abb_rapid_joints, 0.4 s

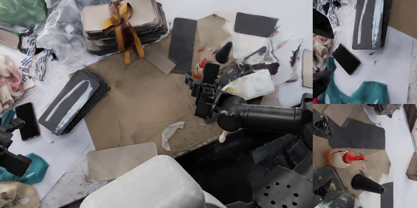R joints -47 -64 89 -118 -97 -17 -69, 455 -315 102, 63 -30 -71, -43 -90 0, 78. L joints -8 107 -30 -125 -22 -3 -46, 386 414 206, 32 5 -95, -65 74 -18, 65. Camera 174 -42 1023, 22 -6 -97, -26 -96 0
T_ROB_R: MoveAbsJ [-47.5,-64.5,88.7,-118.3,-96.8,-16.5,-68.9], vmax, fine, tool0;
T_ROB_R: g_MoveTo 78.1;
T_ROB_L: MoveAbsJ [-8.0,107.1,-29.8,-125.3,-21.7,-2.7,-46.1], vmax, fine, tool0;
T_ROB_L: g_MoveTo 65.4;

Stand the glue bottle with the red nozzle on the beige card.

T_ROB_R: MoveAbsJ [-47.5,-62.3,88.7,-113.1,-97.9,-16.0,-65.5], vmax, fine, tool0;
T_ROB_R: g_MoveTo 78.5;
T_ROB_L: g_MoveTo 65.0;
